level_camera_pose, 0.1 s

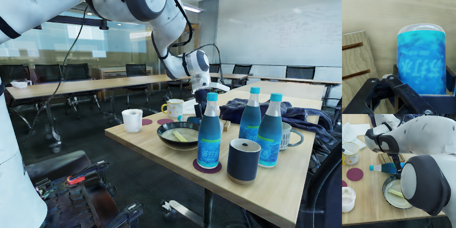R 166 291 737, 13 90 -42, -65 -25 -72, 65. Camera 325, 0 30 95, 100 0 0
R541573434513590458435475428065

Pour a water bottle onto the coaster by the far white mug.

R541561434512590458436475427025
